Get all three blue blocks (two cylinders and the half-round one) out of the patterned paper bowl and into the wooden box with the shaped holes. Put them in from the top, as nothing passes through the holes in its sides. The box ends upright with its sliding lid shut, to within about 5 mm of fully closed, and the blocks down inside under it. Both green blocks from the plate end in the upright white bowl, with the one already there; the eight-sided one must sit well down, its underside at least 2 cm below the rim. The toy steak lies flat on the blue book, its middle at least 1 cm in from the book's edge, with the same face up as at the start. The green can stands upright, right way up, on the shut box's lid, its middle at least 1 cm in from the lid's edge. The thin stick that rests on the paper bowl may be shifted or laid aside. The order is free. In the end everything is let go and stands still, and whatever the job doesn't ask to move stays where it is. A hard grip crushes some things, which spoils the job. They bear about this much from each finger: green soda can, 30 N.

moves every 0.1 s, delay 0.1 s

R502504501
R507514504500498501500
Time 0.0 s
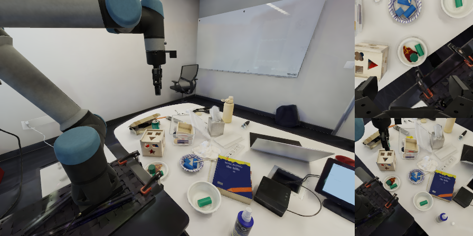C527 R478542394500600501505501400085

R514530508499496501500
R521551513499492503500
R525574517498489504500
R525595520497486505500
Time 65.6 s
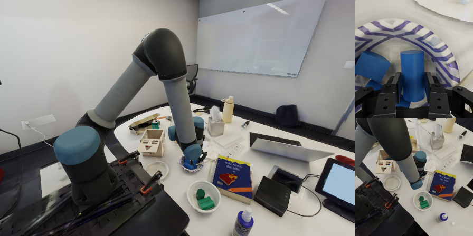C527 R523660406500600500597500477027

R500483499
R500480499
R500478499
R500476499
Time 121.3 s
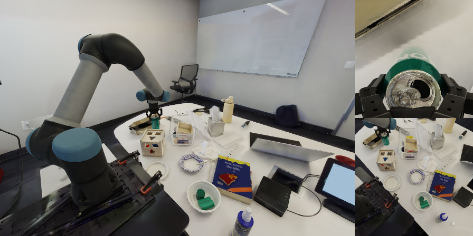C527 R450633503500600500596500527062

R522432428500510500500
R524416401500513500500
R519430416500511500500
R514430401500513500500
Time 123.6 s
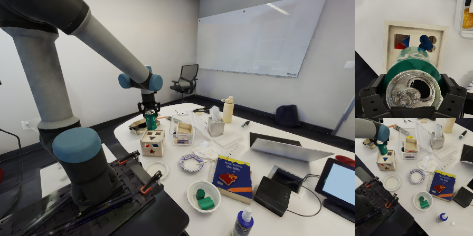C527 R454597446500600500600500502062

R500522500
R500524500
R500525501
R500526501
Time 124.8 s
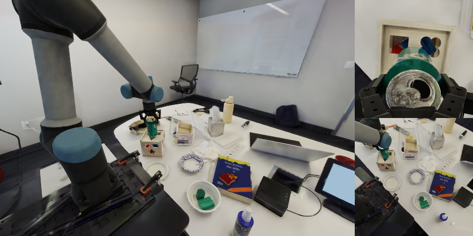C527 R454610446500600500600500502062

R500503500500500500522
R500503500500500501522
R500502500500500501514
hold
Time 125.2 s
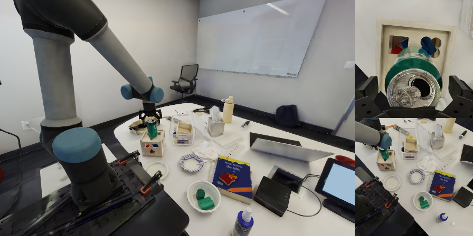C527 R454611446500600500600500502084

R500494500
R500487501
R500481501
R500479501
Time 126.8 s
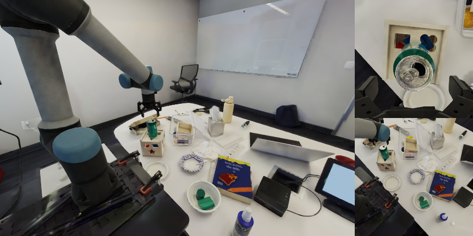C527 R454597445499600499600501501084

R500494501
R500495501
R500496501
R500497501
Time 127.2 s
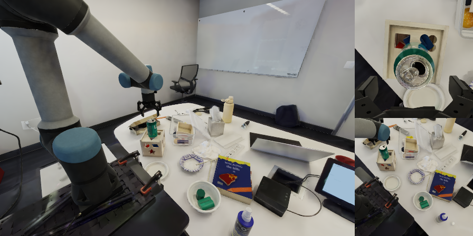C527 R454596445499600500600501501084

R500498501
hold
hold
hold
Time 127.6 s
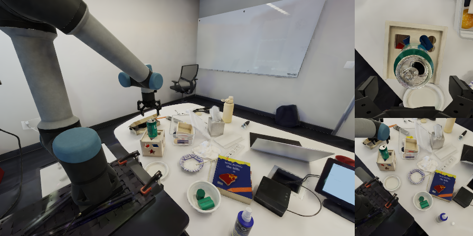C527 R454596446500600500600500501084

hold
hold
hold
hold
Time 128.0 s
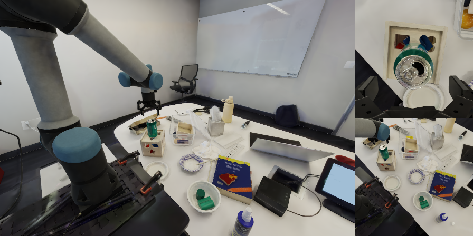C527 R454595446500600500600500501084

hold
hold
hold
hold
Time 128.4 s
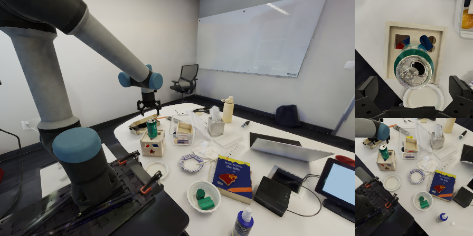C527 R454595446500600500600500502084

hold
hold
hold
hold
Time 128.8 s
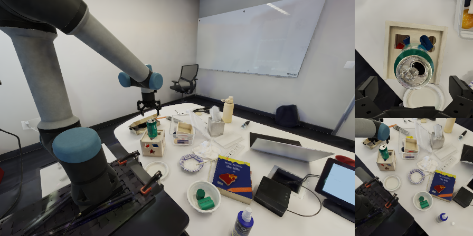C527 R454596446500600500600500502084

done
